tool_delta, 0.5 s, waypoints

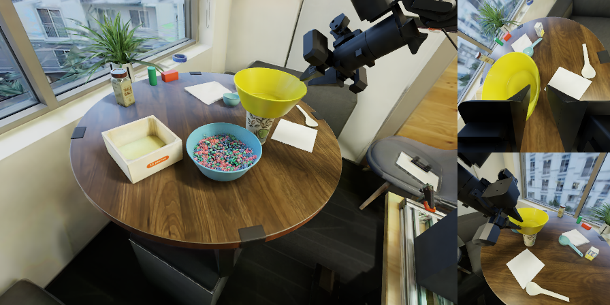R 210 206 508, -47 74 49, 88 43 21, 26. Camera 396, 6 67 74, 100 -9 0

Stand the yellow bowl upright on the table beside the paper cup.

R501500523501499500501
